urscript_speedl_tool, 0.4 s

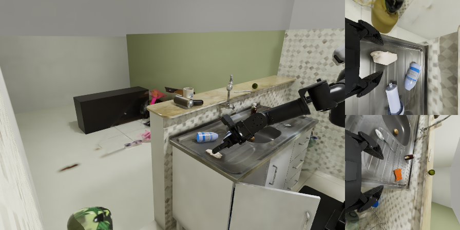R 1086 519 1640, -67 57 47, 57 0 82, 92. L 264 624 1033, -41 76 49, 77 0 64, 89. Camera 1346, 0 36 93, 100 0 0

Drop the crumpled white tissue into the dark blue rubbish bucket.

speedl(in_tool([0.000, 0.000, 0.000, 0.00, 0.00, 0.00]), a=5) # right
rq_move(0) # right
speedl(in_tool([-0.002, 0.000, 0.026, 0.00, 0.00, 0.00]), a=5) # left
rq_move(12) # left
